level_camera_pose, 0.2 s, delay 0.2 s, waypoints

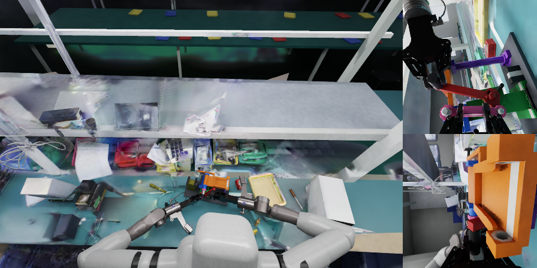R 70 1007 395, -94 17 29, 16 99 -4, 17. L 10 1060 409, 87 12 48, -16 99 3, 30. Camera 1192, 1 77 63, 100 -1 0
R518752349406517529516599496017 L502765352587512548484599503030

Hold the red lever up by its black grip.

R518752349406517529516599496029 L502765352587513547484599502039
